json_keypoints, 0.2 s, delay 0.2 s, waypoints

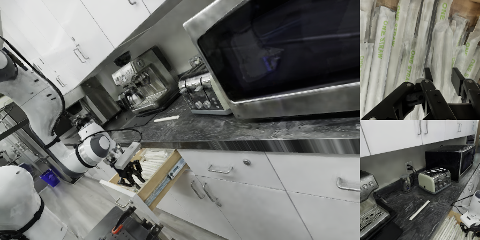R 329 217 -107, 5 0 -100, -96 -27 -5, 33. Camera 138 -698 333, 49 81 -32, 62 -58 -53
{"arm": {"points": [322.8, 216.6, 13.2, 354.2, 223.9, -105.4, 303.4, 209.7, -108.0]}}

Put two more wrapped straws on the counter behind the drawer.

{"arm": {"points": [321.0, 215.7, 14.0, 346.9, 221.8, -104.6, 309.7, 211.4, -106.9]}}
